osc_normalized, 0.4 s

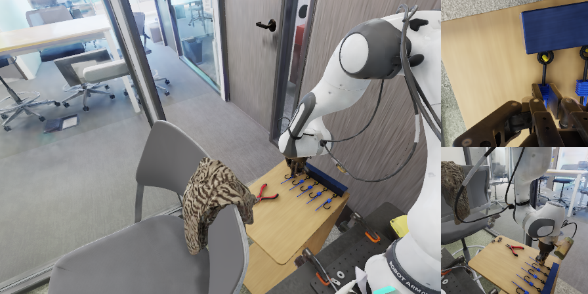R 473 -156 39, 1 5 -100, -100 7 0, 14. Camera 70 435 840, 65 -35 -67, -54 -83 -9

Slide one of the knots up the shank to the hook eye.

[-0.003, -0.096, 0.000, 0.000, 0.000, 0.004, 1.00]
